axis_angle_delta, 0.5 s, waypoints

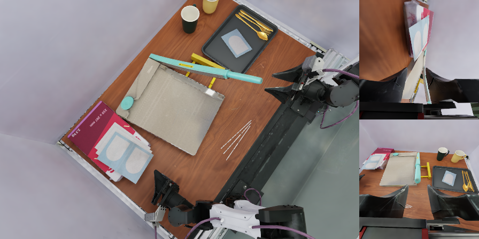R 197 -90 288, 96 17 -20, 17 -99 -1, 56. L 311 407 104, 92 9 -39, 39 2 92, 53. Camera 268 330 954, 14 -18 -97, -78 -62 0

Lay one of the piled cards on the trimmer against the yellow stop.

right rotation: -0.97 0.24 0.08 0.1; gripper: 5.5
left position: 1.5 1.5 0.5; rotation: -0.46 -0.42 0.78 3.0; gripper: 5.3
